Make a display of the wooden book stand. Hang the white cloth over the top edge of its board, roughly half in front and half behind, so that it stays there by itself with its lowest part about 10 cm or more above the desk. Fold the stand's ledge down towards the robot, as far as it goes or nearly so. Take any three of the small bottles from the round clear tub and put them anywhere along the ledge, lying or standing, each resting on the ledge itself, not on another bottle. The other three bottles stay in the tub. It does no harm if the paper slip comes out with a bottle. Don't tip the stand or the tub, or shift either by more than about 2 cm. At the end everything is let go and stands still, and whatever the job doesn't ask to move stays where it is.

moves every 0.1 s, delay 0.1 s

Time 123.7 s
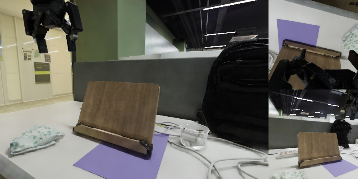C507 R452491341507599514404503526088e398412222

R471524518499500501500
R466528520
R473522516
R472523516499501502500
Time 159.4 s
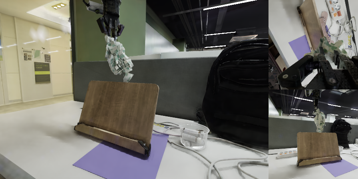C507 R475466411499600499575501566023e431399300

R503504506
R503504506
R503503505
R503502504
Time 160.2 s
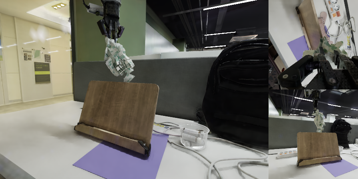C507 R476467413500600500575500566022e432399301

R501498501
hold
hold
hold
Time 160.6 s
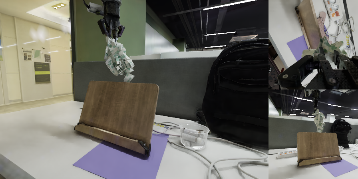C507 R476466413500600500575500566022e432399301

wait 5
R491505504
R482511510
R475517515
R471521519
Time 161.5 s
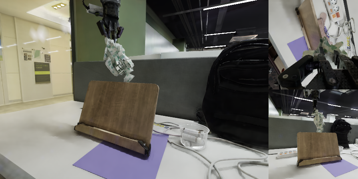C507 R473468415499600499575501566022e432400303

R472524521501501499490
R474525521
R477527519501503499490
R479528517501503499490
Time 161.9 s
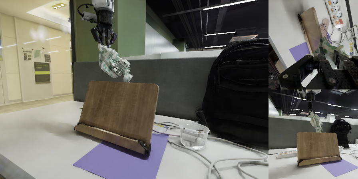C507 R465474420499600499575501566022e431401306

R481530516502503499490
R482531515502503499490
R483532512502502499490
R485531510501502499490
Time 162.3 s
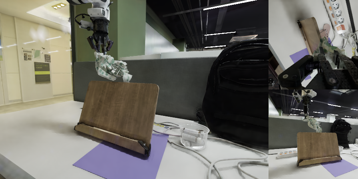C507 R459482425499600499577502564022e431403310

R489523506
R492521505
R493519504
R494519503502501499490
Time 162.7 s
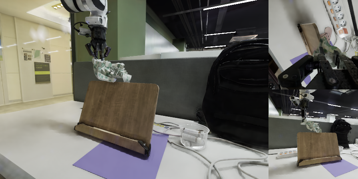C507 R456489428499600498578502563022e431405313

R495515501
R495514500
R495512500
R495512500
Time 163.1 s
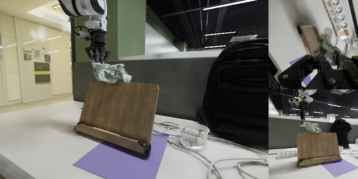C507 R455493429499600498578502562022e431405314

R495512500502501499490
R495513500
R495513500
R496510500
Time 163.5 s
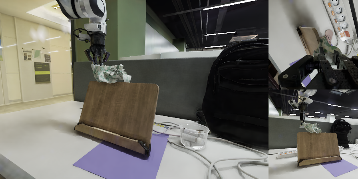C507 R454496429499600499579502562022e431406314

R497507499
R498504499
R498503498
R498503498
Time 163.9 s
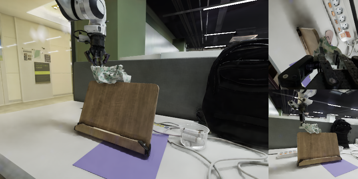C507 R454497429499600499579502562022e431406315

R498503498
R498502497
R499500496
R500498496
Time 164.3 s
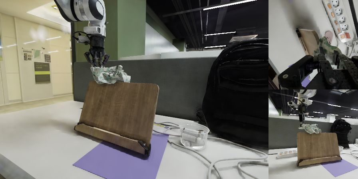C507 R453499430499600500579501562022e431406315

R501497496
R501496497
R501498498
hold
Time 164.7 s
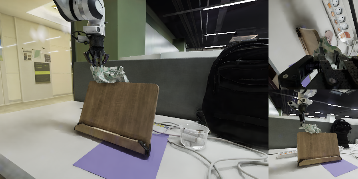C507 R453498429500600500579500561022e431405314

hold
R499501501
hold
hold
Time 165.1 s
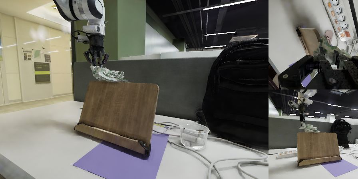C507 R453498429500600500579500561022e430405313

hold
hold
hold
hold
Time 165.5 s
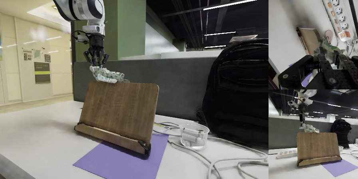C507 R453498429500600500579500562022e430405313

hold
R499505502
R497510503
R496513503
R495515503
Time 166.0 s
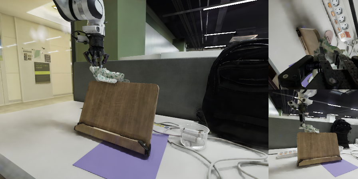C507 R453498429500600500579500562022e430405313

R496515503
R497514503
R498514502
R498514502
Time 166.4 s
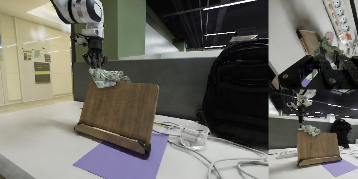C507 R452502430500600501578500562022e430406315

R498512502
R499509501
R499506501
R500504501
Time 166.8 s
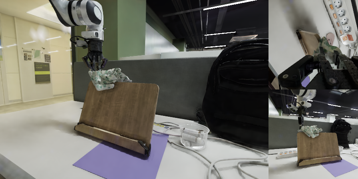C507 R451504430500600500578500562022e430406315

R500503501
R500503501
R500503501
R500502501
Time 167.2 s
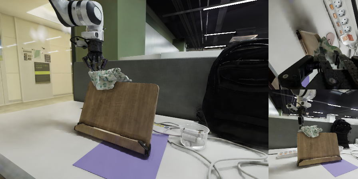C507 R451504430500600500579500562022e430406315

hold
hold
hold
hold
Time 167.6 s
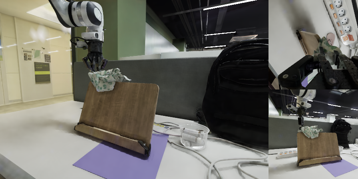C507 R451505430500600500579500561022e430407316

hold
hold
hold
hold
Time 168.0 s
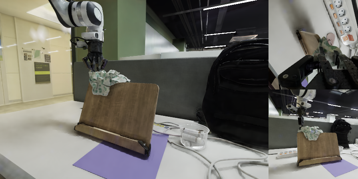C507 R451505430500600500579500561022e430407316

hold
hold
hold
hold
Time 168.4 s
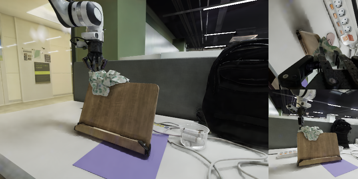C507 R451505430500600500579500562022e430407316

hold
hold
hold
hold
hold
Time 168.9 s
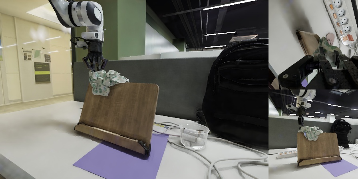C507 R451504430500600500579500562022e430407316

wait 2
R500501500500501500528
R500501500500501500528
R500501500500500500528
R500501500500500500519
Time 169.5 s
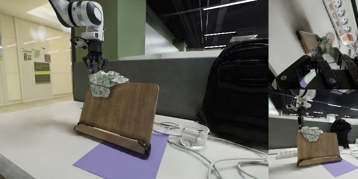C507 R451504430500600500579500561035e430407316

R500501500500500500510
hold
hold
hold
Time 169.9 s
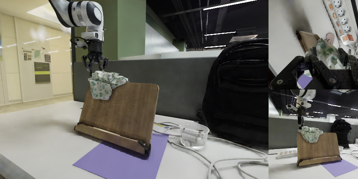C507 R451504430500600500579500561050e430407316

hold
hold
hold
hold
hold
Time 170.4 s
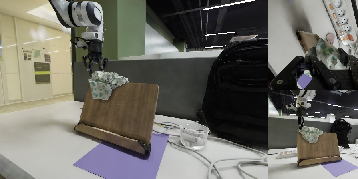C507 R451505430500600500579500561050e430407316

hold
hold
hold
hold
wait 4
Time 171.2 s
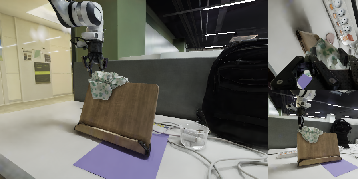C507 R451505430500600500579500561050e430407316

hold
hold
hold
hold
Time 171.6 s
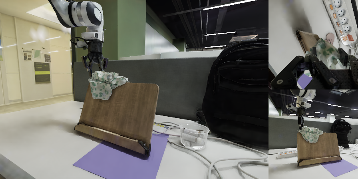C507 R451505430500600500579500561050e430407316

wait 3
R500500499500500500522
R500500499500500500522
R500500499500500500518
R500500499500500500509
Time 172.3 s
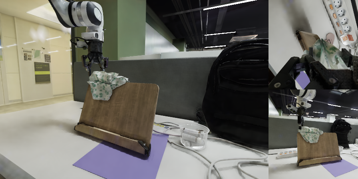C507 R451505430500600500579500561067e430407316

hold
hold
hold
hold
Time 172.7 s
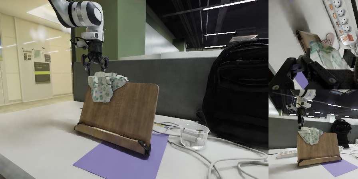C507 R451505430500600500579500561072e430407316

hold
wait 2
R500489500
R500479500
R500469500
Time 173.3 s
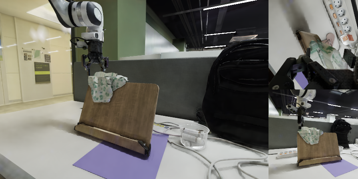C507 R451504430500600501579500561072e430406315

R500461498
R502455493498500500516
R505451490498500500516
R509448486498500500513
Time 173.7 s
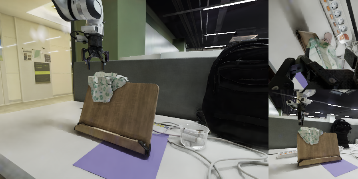C507 R452494430501600502579498561084e430405313

R513446483
R510460486
R506475490498498501500
R503488493498497502500
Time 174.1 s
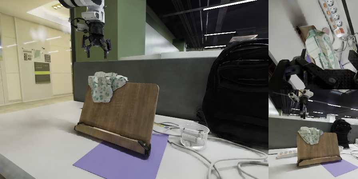C507 R455481428502600502581497559088e429403309

R501496495497497502500
R501497496497497502500
R501497496498497502500
R501496499499498502500
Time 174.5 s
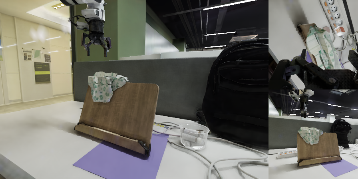C507 R455481426502600501580498560088e429402309

R500497500
R499498501
R497500502
R497501502
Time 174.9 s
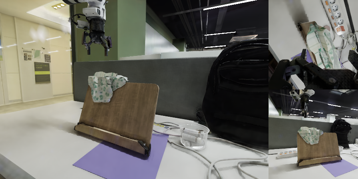C507 R456480426501600500579499561088e429402309

R498502502
R499501502
hold
hold
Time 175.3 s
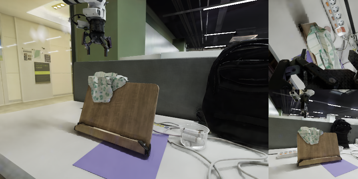C507 R455480426500600500579500561088e429402309

hold
hold
hold
R501502498500492500460
R502504496500484500460
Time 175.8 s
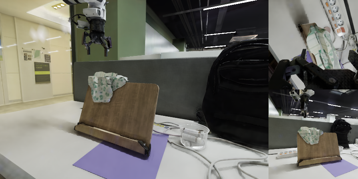C507 R455480426500600500579500562086e429403309

R503506495500477500463
R504507493500475500473
R504509492500473500483
R504510491500473499493
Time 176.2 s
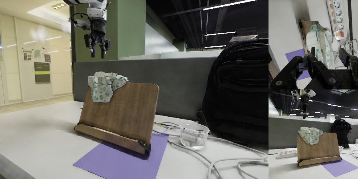C507 R456481426499600500563501577051e430403309

R503510491501473499500
R503510491501472499500
R504509492502472499500
R504508491502472499500
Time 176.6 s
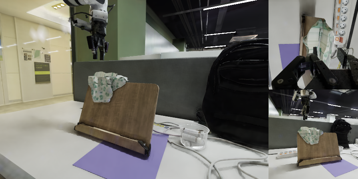C507 R457484424499600498536502593047e431403309

R505508491502472499500
R504507490502472499500
R504507489502472499500
R503507489503473498500
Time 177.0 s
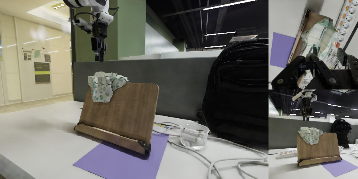C507 R459486423498600498508502600047e431403309

R503507489503473498500
R503506488503472498500
R504505487502472498500
R504505486502472498500
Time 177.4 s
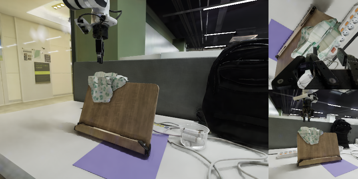C507 R459488422498600498483502599047e431402308

R504506487502472498500
R504506487503472498500
R504506487503472498500
R504506487503472498500
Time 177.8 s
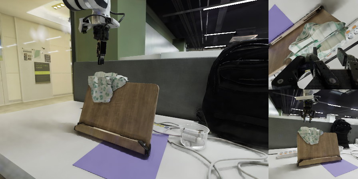C507 R461489421498600498456501590047e432402307

R504505487502472498500
R504505487502472498500
R503506488503472498500
R503506488503472498500
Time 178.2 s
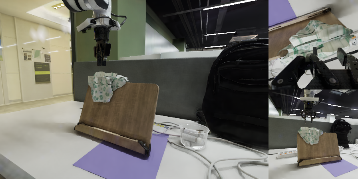C507 R462491419498600498430500571047e432401306

R503509488503476498500
R503511488502480498500
R502516489502487498500
R501521490502492498500
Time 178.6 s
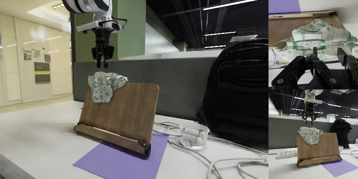C507 R463494418498600498417500556047e432401306

R500524492503496498500
R500526493502498498500
R503521499502499498500
R507516504
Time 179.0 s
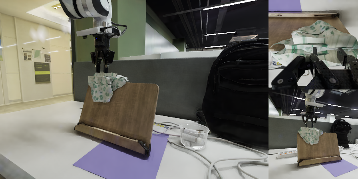C507 R463501416498600498415500553047e433401306

R509510509502499498500
R510506511502499498500
R511503512502499498500
R509501511502499498500
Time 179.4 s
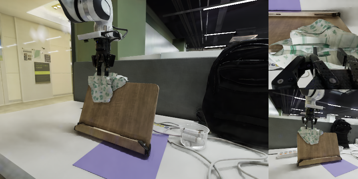C507 R464503418498600498415499553047e434403308

R509501510502499498500
R509501510502499498500
R509502510
R509502510
